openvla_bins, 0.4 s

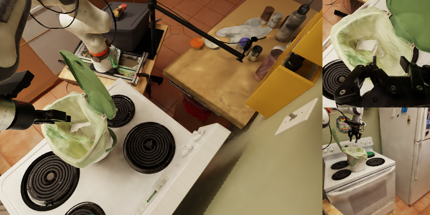R -333 39 573, 24 14 96, 97 -12 -23, 59. Camera 826, 1 -45 -89

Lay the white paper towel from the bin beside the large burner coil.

122 148 153 140 135 148 127
